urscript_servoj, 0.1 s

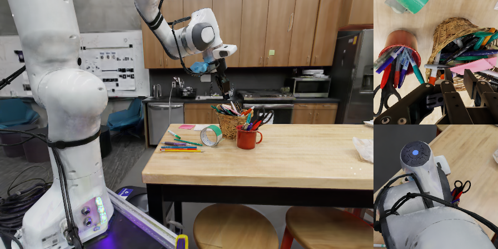R joints -5 -5 -6 -132 -9 150 42, 583 -118 205, 35 -14 -93, 69 71 15, 23. Camera -187 -499 317, 76 59 -27, 61 -79 -2
servoj([-0.0837, -0.0912, -0.1024, -2.2991, -0.1485, 2.6135, 0.7298])
rq_move(190)

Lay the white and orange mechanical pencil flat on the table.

servoj([-0.1420, -0.0048, -0.1335, -2.1888, -0.2265, 2.6142, 0.9379])
